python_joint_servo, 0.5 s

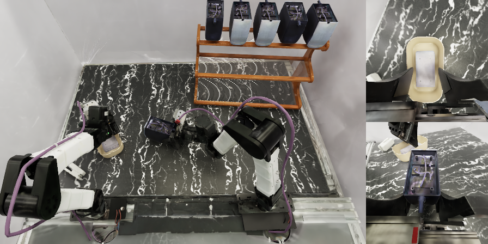R joints 42 114 36 65 -28 -4, 283 50 52, 33 92 -20, 94 -35 -4, 61. L joints -8 77 33 -8 -24 -27, 305 319 51, 61 34 -72, 48 -87 0, 72. Camera -139 -20 849, 51 0 -86, -4 -100 -2
right.servo_j([0.727, 1.987, 0.622, 1.137, -0.483, -0.065])
right.gripper.move(0.061)
left.servo_j([-0.132, 1.348, 0.581, -0.141, -0.422, -0.478])
left.gripper.move(0.072)

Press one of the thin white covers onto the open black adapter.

right.servo_j([0.714, 2.019, 0.628, 1.169, -0.499, -0.084])
right.gripper.move(0.040)
left.servo_j([-0.134, 1.370, 0.549, -0.098, -0.423, -0.479])
left.gripper.move(0.071)
